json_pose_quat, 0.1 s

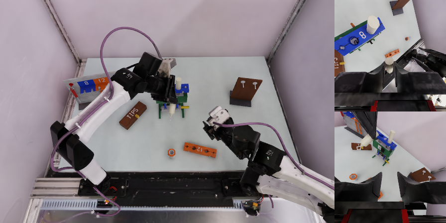R 205 -132 259, 83 52 -20, 55 -76 35, 48. L 281 7 274, 32 -63 -71, -48 -75 46, 23. Camera -179 16 960, 51 2 -86, 1 -100 -1
{"right": {"position": [0.205, -0.132, 0.259], "rotation": [0.061, -0.696, -0.343, -0.628], "gripper": 0.048}, "left": {"position": [0.281, 0.007, 0.274], "rotation": [0.302, 0.905, -0.185, 0.236], "gripper": 0.023}}

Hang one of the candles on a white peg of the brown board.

{"right": {"position": [0.205, -0.125, 0.269], "rotation": [0.001, -0.615, -0.416, -0.669]}, "left": {"position": [0.247, 0.001, 0.265], "rotation": [0.349, 0.916, -0.175, 0.090], "gripper": 0.000}}
